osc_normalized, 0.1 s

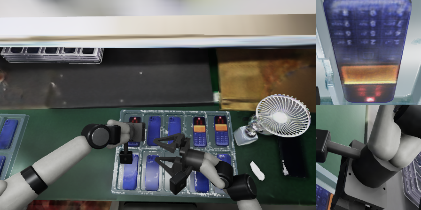R 400 -5 200, 25 94 -24, 60 4 80, 71. L 502 105 56, 33 -1 -94, 2 100 0, 71. Camera 305 -25 772, 39 4 -92, 2 -100 -3

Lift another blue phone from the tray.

[-0.013, -0.006, 0.020, 0.001, 0.010, -0.001, -0.59, 0.001, 0.000, -0.010, 0.000, 0.000, 0.000, -0.59]
